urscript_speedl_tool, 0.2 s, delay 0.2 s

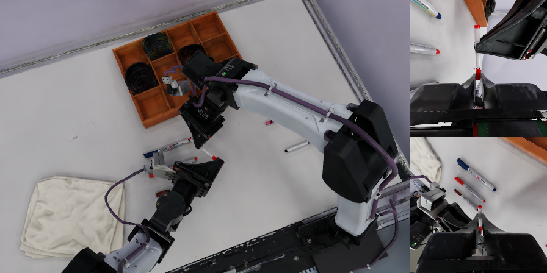R -19 671 177, -47 85 -25, 56 50 66, 8. L 27 676 119, 45 27 85, 18 -96 22, 12. Camera 755, 0 96 27, 100 0 0

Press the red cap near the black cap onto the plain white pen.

speedl(in_tool([-0.015, 0.001, 0.000, 0.01, -0.07, 0.03]), a=5) # right
rq_move(255) # right
speedl(in_tool([0.021, 0.000, 0.004, -0.01, 0.03, -0.01]), a=5) # left
rq_move(255) # left
